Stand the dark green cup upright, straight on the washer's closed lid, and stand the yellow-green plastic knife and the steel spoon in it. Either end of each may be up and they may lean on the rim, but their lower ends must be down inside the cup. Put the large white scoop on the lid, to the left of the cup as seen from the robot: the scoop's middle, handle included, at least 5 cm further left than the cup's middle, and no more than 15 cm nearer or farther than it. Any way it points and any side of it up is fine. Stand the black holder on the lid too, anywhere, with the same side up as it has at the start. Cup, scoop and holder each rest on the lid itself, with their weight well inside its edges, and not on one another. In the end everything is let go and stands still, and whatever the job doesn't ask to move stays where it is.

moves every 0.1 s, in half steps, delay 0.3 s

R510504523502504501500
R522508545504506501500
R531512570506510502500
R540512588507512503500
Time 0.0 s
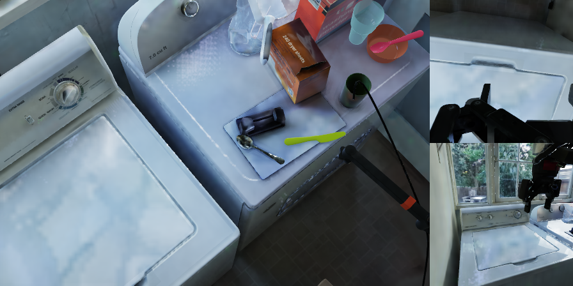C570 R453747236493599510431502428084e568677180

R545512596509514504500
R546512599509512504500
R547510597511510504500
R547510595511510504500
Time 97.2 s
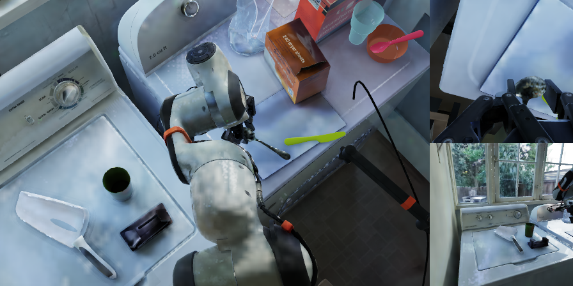C570 R525803367533593483546500589035e513695267

R499502504
R499502504
R499502504
hold
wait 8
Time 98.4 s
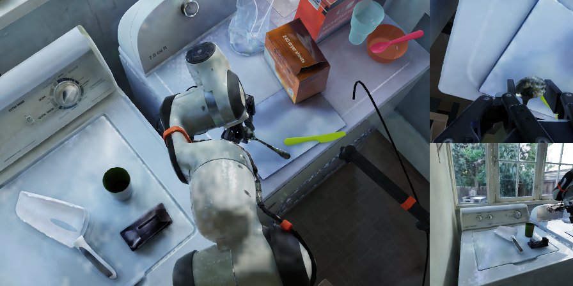C570 R525803367533593483546500589035e513695267

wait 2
R476490491503498510490
R454480485506496517490
R432468476509494527490
R420456468511492532490
R416452457512492537490
R416450451514490537490
R417452447514490537490
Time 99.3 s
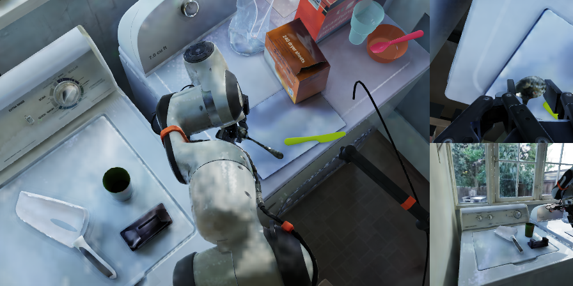C570 R519802367527595484545502589035e513694266

R420456446514490537490
R421458444514492537490
R421458444514492537490
R422460445514492537490
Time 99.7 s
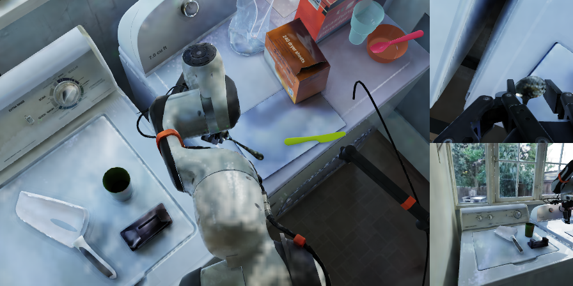C570 R504794363509599491540505592035e516686258

R422460447514492535490
R424460448514492535490
R425460448514492535490
R428460447514494535490
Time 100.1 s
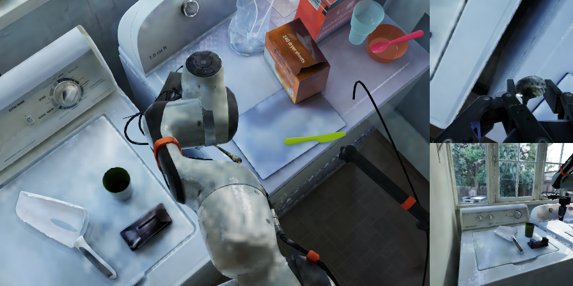C570 R493789359494600495536507593035e519680252

R430460448513494535490
R432460449513494535490
R432460449513494533490
R433462451515494534490
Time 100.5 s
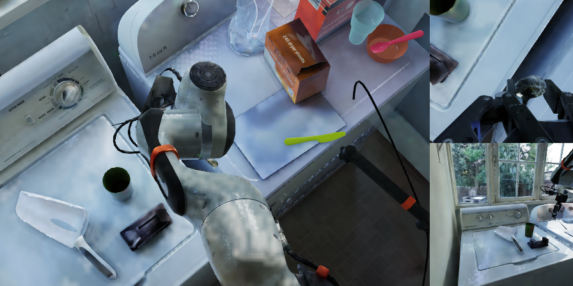C570 R479783355477597500530507595035e522676246

R434462449513496533490
R436464450513496533490
R437464451514496531490
R437464453514496531490
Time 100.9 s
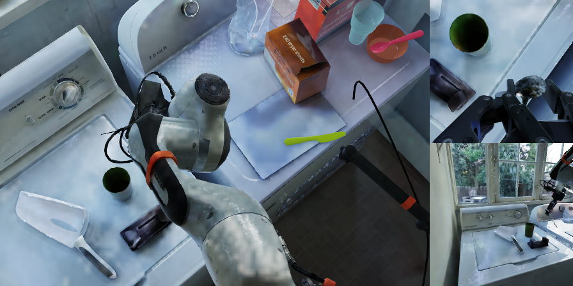C570 R466776350459591503525507597035e523673241

R437464453514496531490
R439466453514496531490
R440468454512498530490
R465482463510500519490
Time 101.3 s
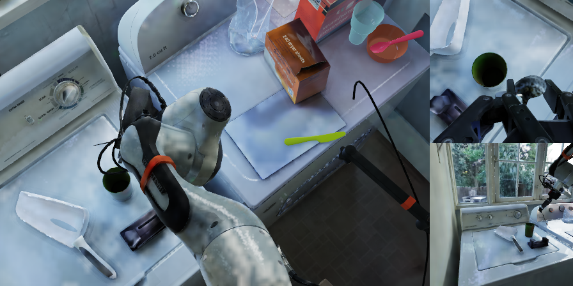C570 R452769345442581506519506598035e525671237

R470486465509500516490
R474488467508502514490
R475488469507502515490
R483492472507502511490
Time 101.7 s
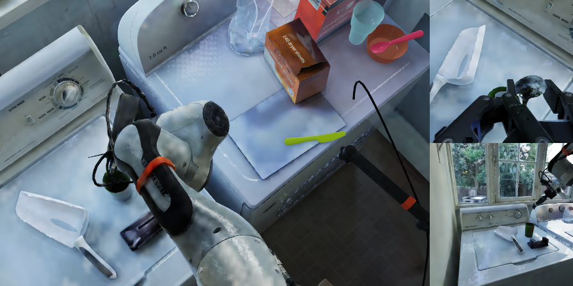C570 R442764342431572507515504599035e525671234

R489496472505504508490
R495500474504504506490
R498502476504504506490
R500502477503504503490
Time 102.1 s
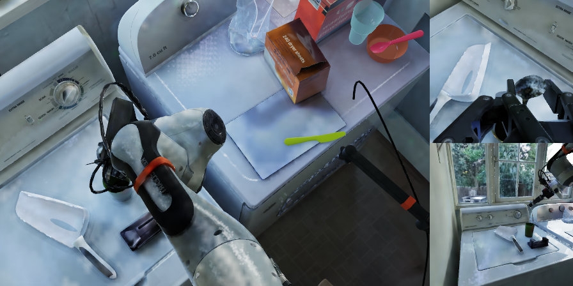C570 R436761340425565508512502599035e525670233

R501504479503504503490
R500504477503504503490
R500504477503506503490
R506506479
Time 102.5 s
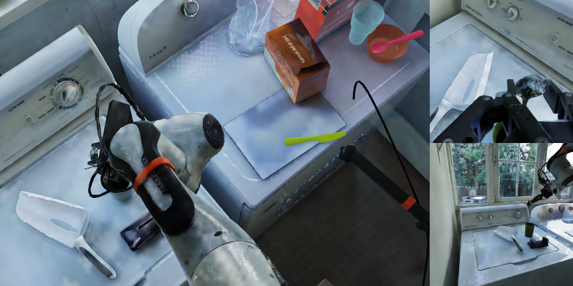C570 R433759338422562508511501599035e524670233

R512510481501506498490
R517512483499506497490
R519512484499506497490
R519512484499506497490
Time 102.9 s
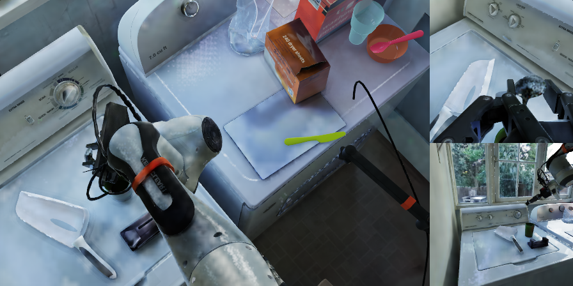C570 R431758338420559508511500599035e524670233

R519512484499506497490
R518510487501506496490
R512506490
R507502494
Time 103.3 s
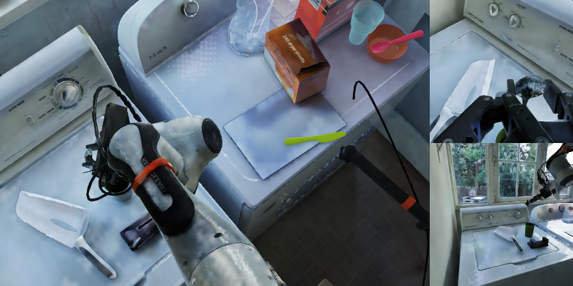C570 R431758337420559509511501599035e524670232

R503500497
hold
R500502504
R498502506
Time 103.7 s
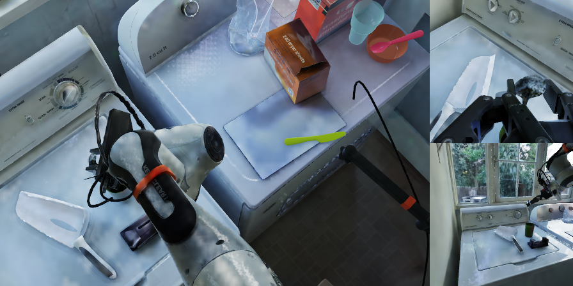C570 R433759335421560511513500599035e525669230

R498502506
R497502503
R497502503
R497502503
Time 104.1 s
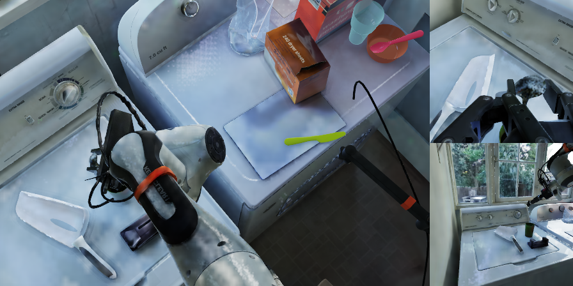C570 R433759335421560511514500599035e526669230

R497502503
R497502503
R497502503
R496502505
R498502506
R498502506
R498500506
R499500504
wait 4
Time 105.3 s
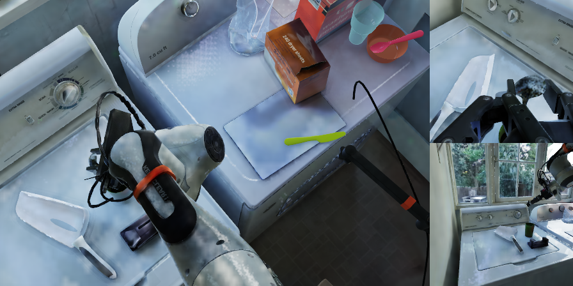C570 R433759335421560511513500599035e525669230

hold
R503522499
R503544499
R505570498
R510588495
R514594492
R515588493
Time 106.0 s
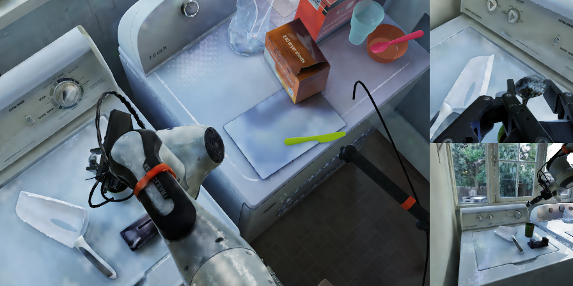C570 R432762336420560511513500599035e524670232

R515568493
R515554493
R513542494
R513536494
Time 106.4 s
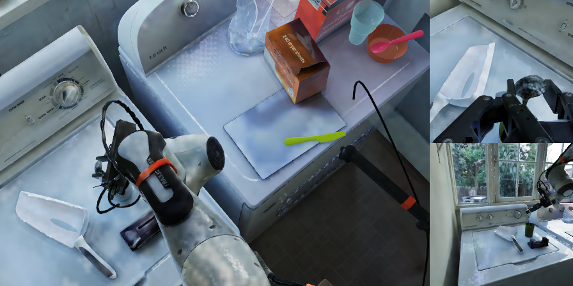C570 R433775335420560510513500599035e521672237

R512532492
R512524492
R511522493
R511520493
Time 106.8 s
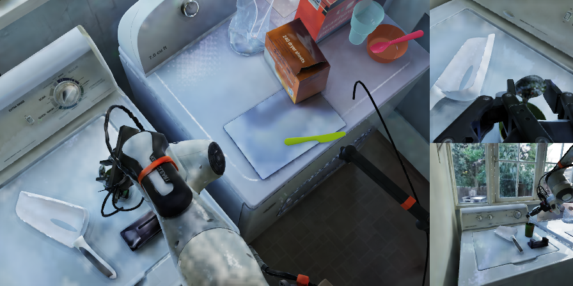C570 R433781335420560510513500599035e519674240

R511520493
R511522493
R511520493
R511514493
